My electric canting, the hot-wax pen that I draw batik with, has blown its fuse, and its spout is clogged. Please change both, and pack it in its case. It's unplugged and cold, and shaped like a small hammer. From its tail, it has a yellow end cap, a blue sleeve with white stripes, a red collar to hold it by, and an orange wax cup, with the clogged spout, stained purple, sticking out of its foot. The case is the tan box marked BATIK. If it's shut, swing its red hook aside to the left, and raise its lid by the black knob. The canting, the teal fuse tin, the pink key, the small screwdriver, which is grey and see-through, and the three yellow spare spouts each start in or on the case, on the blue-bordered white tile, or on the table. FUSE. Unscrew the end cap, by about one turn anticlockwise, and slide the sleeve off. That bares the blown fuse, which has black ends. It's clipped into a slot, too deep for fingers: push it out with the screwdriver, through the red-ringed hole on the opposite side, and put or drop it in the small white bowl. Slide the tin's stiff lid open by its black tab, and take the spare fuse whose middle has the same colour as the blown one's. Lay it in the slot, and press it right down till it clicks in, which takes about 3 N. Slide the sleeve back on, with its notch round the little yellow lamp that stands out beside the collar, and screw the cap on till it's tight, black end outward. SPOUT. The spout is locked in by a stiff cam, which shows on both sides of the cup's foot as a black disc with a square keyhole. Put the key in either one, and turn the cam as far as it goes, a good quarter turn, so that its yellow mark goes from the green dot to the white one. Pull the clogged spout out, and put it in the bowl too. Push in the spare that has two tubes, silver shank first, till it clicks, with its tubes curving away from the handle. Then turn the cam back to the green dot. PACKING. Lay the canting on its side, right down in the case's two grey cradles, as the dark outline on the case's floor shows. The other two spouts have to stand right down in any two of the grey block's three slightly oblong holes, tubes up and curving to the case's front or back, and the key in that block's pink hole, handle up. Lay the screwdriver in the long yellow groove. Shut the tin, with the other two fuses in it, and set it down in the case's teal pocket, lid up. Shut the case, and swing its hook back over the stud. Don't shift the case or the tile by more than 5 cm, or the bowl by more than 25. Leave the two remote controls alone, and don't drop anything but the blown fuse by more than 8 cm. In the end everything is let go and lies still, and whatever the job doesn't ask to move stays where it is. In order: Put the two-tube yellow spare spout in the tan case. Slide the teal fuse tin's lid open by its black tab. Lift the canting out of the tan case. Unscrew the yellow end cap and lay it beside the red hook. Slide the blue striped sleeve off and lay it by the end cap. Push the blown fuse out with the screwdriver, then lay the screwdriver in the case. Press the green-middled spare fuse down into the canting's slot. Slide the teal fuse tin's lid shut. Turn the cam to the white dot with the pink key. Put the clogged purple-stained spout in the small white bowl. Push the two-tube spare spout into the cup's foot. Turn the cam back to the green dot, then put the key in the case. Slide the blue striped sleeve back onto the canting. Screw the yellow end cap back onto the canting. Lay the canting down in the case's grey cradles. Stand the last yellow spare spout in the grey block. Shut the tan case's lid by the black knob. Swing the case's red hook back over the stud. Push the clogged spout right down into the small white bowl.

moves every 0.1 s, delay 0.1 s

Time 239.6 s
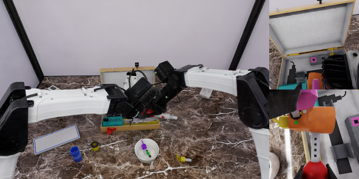C541 R511647381440580497515514598030 L494627384496556583600510498031

L501509500
L500502500
L500497500
L500496500
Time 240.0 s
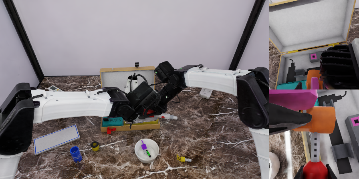C541 R511647381440580497515514598030 L494631384496557582599512497031

L500497500
L499497500
L499497500
L499497500
L499497500
L500497500
L499497500
L500498500
L499498500
L499498500
L500498500
L499498500
L500498500
L500498500500500500475
L500498500500500500475
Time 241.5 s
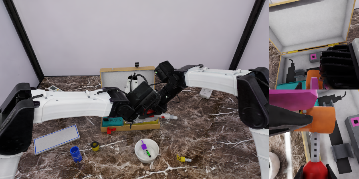C541 R511647381440580497515514598030 L495631384496557582599511497021

L500498500500500500486
L501498500
L501498499
L501498499
